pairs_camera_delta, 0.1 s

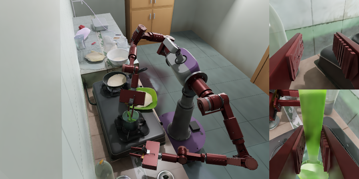R -29 165 1188, -13 99 -5, -98 -13 15, 16. L -14 377 1120, -97 -9 20, 22 -61 76, 34. Camera 1237, 0 -75 -66

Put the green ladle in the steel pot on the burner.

R: position x=+0 y=+12 z=+11 rotation rx=+0.9 ry=+0.2 rz=-0.1 grip=-16 | L: position x=+0 y=+0 z=+0 rotation rx=-0.1 ry=+0.0 rz=+0.0 grip=+1
